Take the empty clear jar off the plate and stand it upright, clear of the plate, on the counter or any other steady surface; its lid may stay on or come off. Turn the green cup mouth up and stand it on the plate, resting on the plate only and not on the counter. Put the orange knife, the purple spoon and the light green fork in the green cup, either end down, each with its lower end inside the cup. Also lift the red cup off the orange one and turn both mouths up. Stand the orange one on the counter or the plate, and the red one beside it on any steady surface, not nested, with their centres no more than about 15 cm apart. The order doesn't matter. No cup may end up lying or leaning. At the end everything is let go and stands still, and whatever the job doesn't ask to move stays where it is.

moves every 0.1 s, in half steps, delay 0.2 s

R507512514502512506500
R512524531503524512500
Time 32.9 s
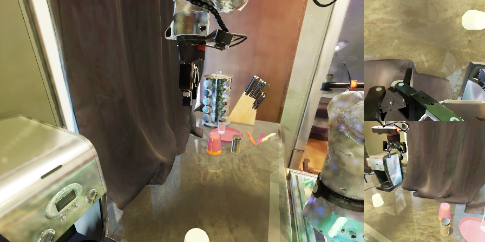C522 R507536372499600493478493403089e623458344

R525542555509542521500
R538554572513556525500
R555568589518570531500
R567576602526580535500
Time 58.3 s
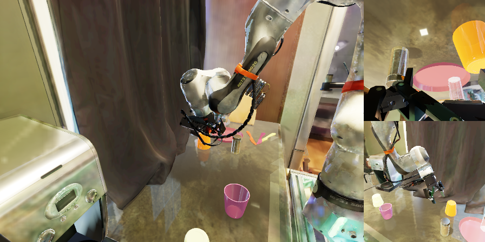C522 R538594443536584540427499568088e592462366

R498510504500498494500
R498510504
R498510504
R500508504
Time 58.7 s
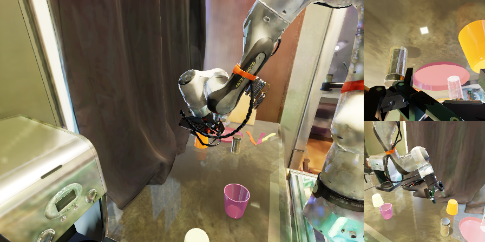C522 R538594443538583541426500568088e591463368

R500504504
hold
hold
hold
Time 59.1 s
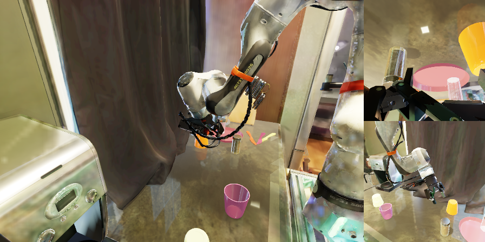C522 R538596444538583541426501568088e590463369

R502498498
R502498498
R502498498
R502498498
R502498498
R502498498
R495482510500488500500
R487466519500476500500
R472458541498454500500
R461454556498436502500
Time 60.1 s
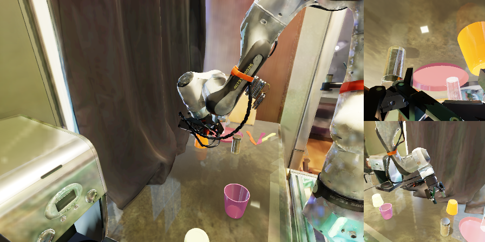C522 R537594445537582543424501565088e590463369

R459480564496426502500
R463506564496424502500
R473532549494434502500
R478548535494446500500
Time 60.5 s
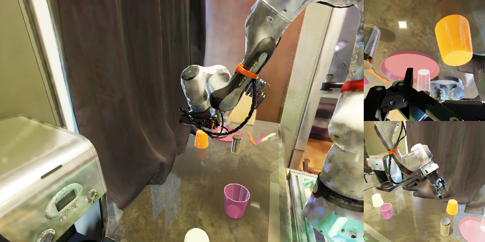C522 R530589455521582553407500538088e592462369

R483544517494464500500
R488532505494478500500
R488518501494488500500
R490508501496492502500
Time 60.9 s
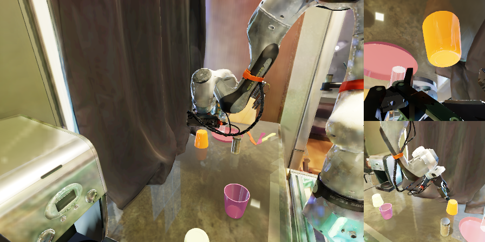C522 R529594459511583555402501518088e592463372

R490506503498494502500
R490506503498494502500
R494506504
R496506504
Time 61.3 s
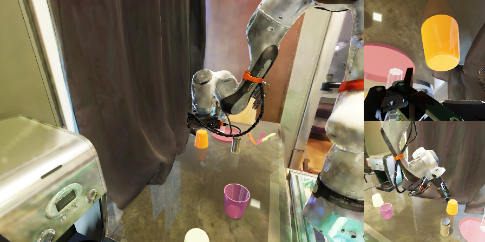C522 R528594459509583555401501516088e592464373

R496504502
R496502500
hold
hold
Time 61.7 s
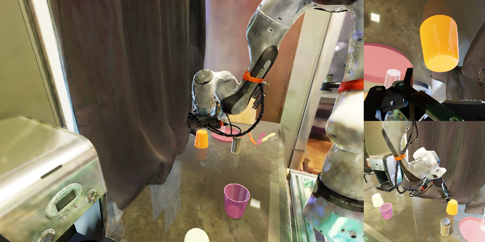C522 R528595459508584554401501515088e592464373

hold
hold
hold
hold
